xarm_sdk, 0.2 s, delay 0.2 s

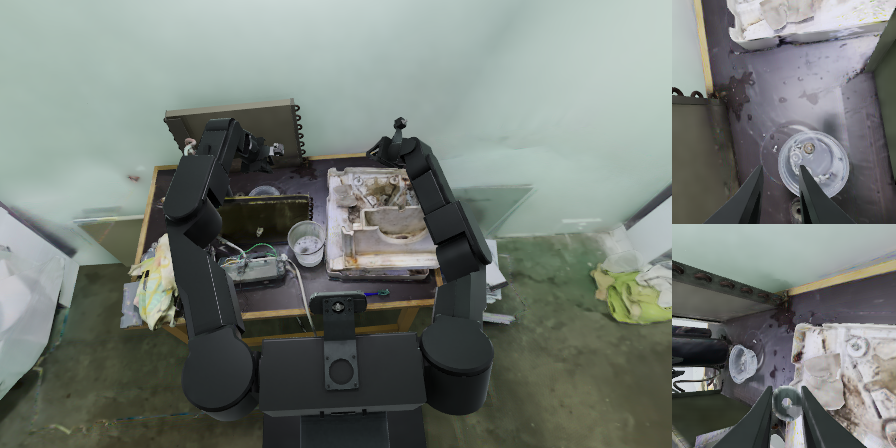R 663 -125 201, 44 66 -61, 7 -70 -71, 19. L 634 182 201, 14 -42 -90, -97 12 -20, 24. Camera -119 -3 1198, 48 0 -88, -4 -100 -2
right.set_servo_cartesian([663.1, -125.4, 200.9, -130.7, -20.6, -16.6])
right.set_gripper_position(160)
left.set_servo_cartesian([634.1, 181.9, 201.0, -167.3, -23.4, -101.9])
left.set_gripper_position(203)

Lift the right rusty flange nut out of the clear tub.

right.set_servo_cartesian([695.2, -188.4, 169.8, -162.1, -30.4, -5.5])
right.set_gripper_position(0)
left.set_servo_cartesian([631.3, 199.9, 139.4, -170.6, 1.9, -108.5])
left.set_gripper_position(206)
